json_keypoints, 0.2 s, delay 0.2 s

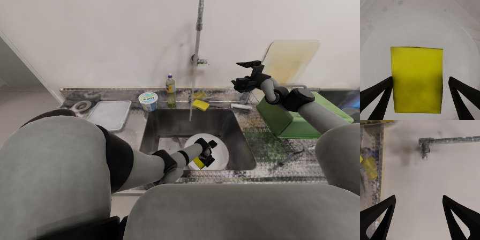R 604 -200 287, 84 53 -9, 10 0 99, 77. L 446 -102 -217, 18 -25 -95, -79 -61 2, 88. Base. Camera 67 57 533, 70 0 -72, 0 -100 0
{"right": {"points": [503.4, -264.0, 297.9, 599.3, -199.9, 239.2, 609.3, -199.8, 335.3]}, "left": {"points": [424.9, -72.1, -103.1, 403.1, -135.4, -216.5, 488.6, -68.8, -218.2]}, "base": [0.0, 0.0, 0.000]}

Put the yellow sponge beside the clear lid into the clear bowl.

{"right": {"points": [503.5, -264.1, 297.7, 599.3, -200.0, 239.1, 609.4, -199.9, 335.0]}, "left": {"points": [419.2, -68.1, -37.6, 397.3, -132.8, -150.5, 483.8, -65.3, -152.6]}}
